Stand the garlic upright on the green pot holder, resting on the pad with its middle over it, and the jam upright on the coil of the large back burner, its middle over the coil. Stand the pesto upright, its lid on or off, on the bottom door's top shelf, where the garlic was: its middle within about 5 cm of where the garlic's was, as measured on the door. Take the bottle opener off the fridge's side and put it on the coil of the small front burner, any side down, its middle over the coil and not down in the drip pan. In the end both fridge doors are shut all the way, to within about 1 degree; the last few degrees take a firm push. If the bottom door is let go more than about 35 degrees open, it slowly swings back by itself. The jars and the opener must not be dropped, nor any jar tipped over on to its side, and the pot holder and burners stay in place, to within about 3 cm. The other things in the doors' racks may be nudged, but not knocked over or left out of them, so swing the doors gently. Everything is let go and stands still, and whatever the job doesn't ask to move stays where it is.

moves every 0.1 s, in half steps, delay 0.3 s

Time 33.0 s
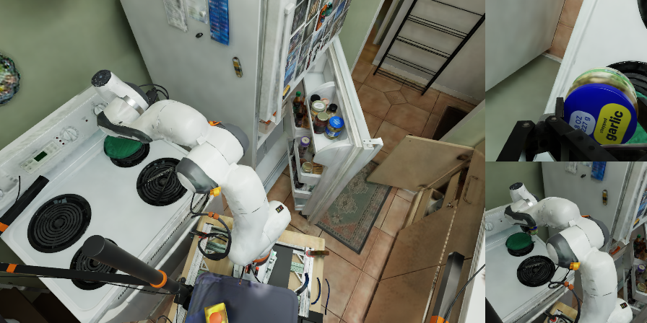C559 R385732434500597525472524407073e479652344

R445498498516498501490e471520497
R469482505514500500490
R479474505513500502490
R483474500512500501490
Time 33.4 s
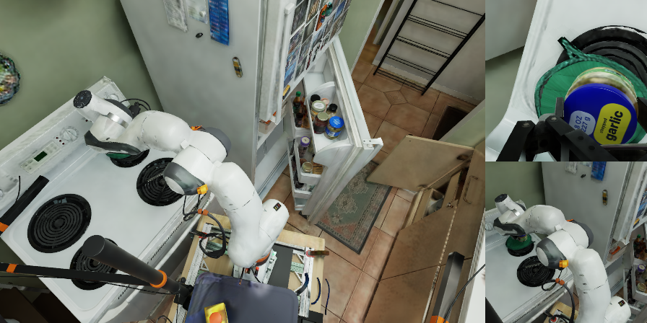C559 R368744429501596528476527407073e469660347

R483476496512500501490
R485480494512500501490
R486484492510500500490
R490488493507500500490
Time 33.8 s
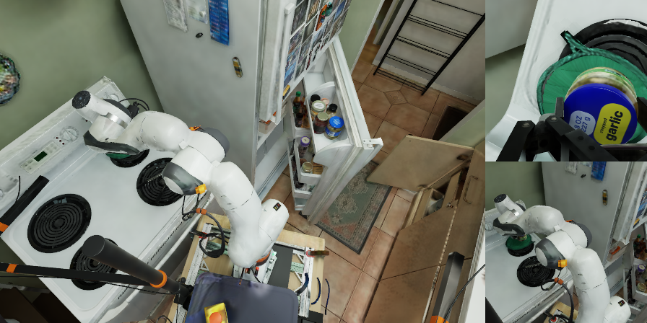C559 R367743430500596529476528407073e467661347

R497492498
R503494502
R508496503
R506496502
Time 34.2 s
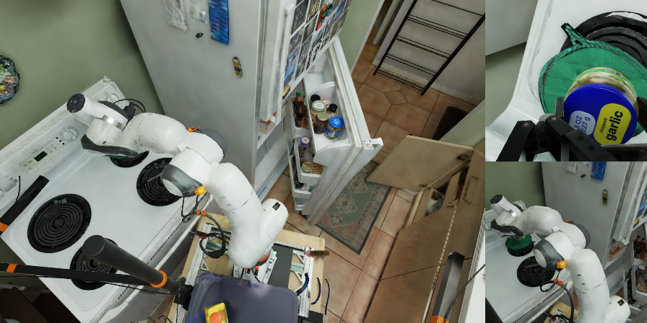C559 R364742429500594533476532408073e467661346

R504498498
R503500495
R503502495
R503502495
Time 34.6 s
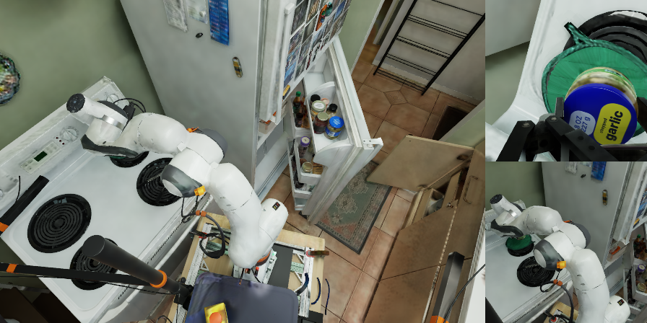C559 R365741430500594534475533409073e467661346

R503502495
R503502495
R503502495
R502502497
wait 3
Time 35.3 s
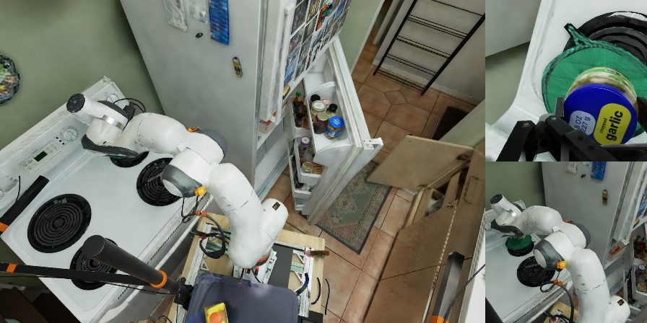C559 R365741430500594534475533409073e467661346

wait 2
R487528508
R479554517497502500490
R476560520
R469572527
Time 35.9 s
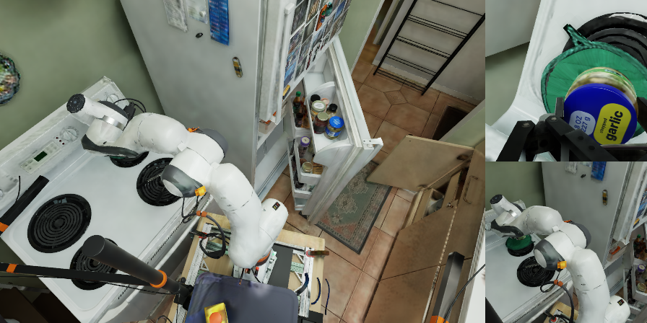C559 R365741429500594534476533409073e467661346

R463574532
R461564531
R465554529499504502490
R472542527
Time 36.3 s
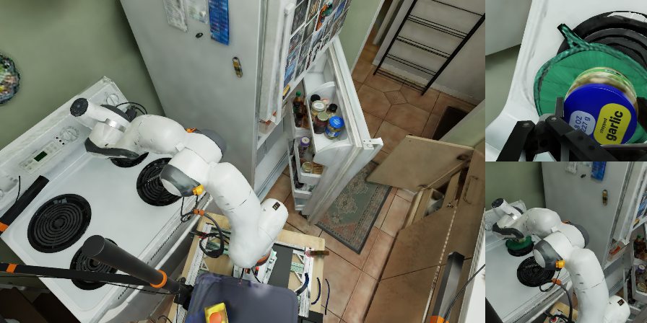C559 R364749430501595533476532408073e465663347

R477534523
R479528520
R482526519
R483520517
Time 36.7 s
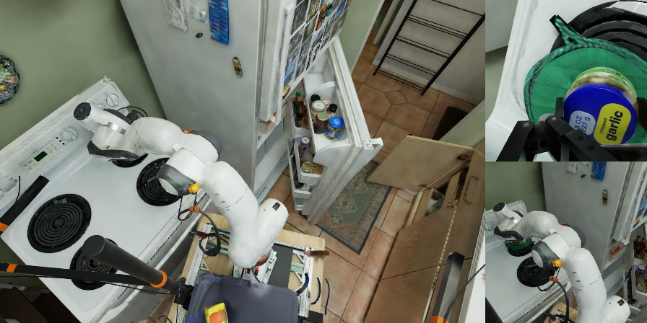C559 R362756431501595531476531408073e462668350

R483516517
R486510517
R486510517
R486510517502504501515
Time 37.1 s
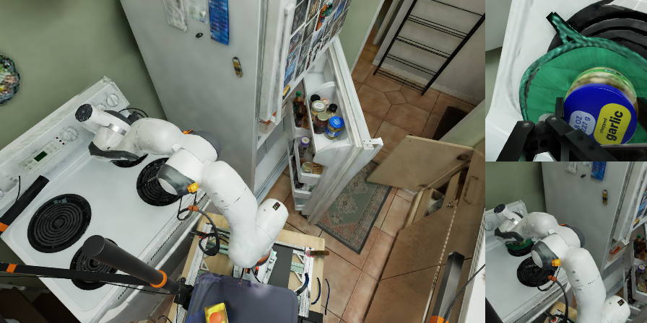C559 R361759432500595531476530408073e461669351

R486510517502504501515
R486510517502504501515
R489510512503504500510
R495510507
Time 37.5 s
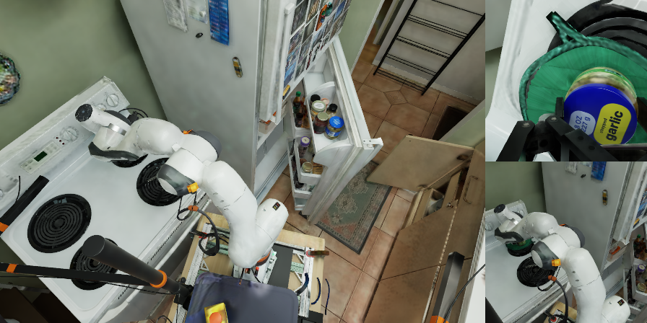C559 R361759432500595531476530408076e461669351

R500508503
R504502498
R503498495
R505496493
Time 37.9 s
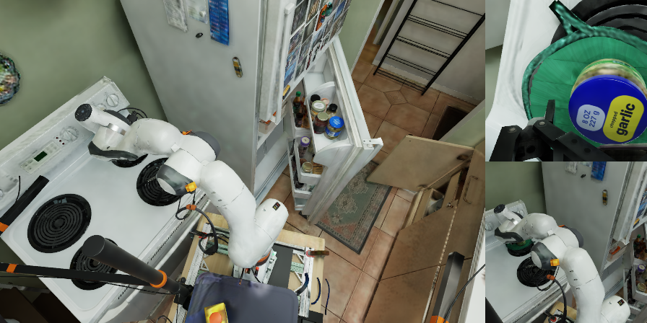C559 R359760434500595532474531409088e460672352

R505496493
R506496495
R517456490
R526412484499502502500
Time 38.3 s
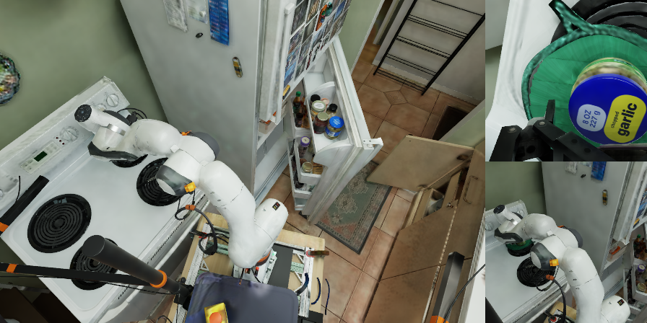C559 R359761434500595533474532409088e459672352

R534396472494508513500
R540398460490516525500
R547424447483522535500
R551450441480524540500
